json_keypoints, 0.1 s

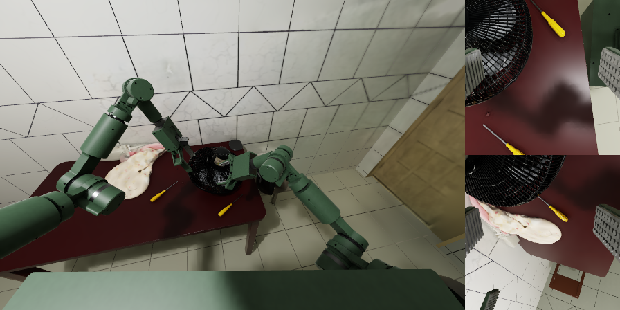R 590 57 282, 36 62 -69, -91 8 -40, 85. L 597 177 348, 0 -36 -93, -100 -5 2, 85. Base. Camera 110 0 847, 74 0 -68, -1 -100 0
{"right": {"points": [546.1, -17.7, 365.5, 637.6, 52.9, 303.6, 541.7, 61.4, 261.1]}, "left": {"points": [597.1, 219.5, 460.2, 544.3, 174.4, 349.1, 649.3, 179.4, 346.9]}, "base": [0.0, 0.0, 0.000]}

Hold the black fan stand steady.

{"right": {"points": [546.1, -17.9, 365.4, 637.5, 52.7, 303.5, 541.7, 61.2, 261.0]}, "base": [8.5, -3.7, -0.006]}
